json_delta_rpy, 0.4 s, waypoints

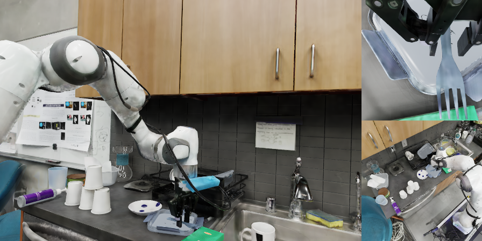R 589 -213 19, -1 1 -100, 92 -39 -1, 35. Camera -173 -529 381, 91 41 1, 41 -91 3

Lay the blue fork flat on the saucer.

{"arm": {"position": {"x": -1.6, "y": -1.7, "z": 2.8}, "rotation": {"roll": -0.3, "pitch": 0.2, "yaw": 0.1}}}
